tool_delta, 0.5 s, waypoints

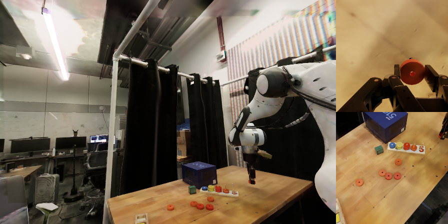R 487 319 867, -2 100 2, -39 1 -92, 36. Camera 379, 1 -14 99, 100 5 0

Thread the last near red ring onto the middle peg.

R443539481499504502464
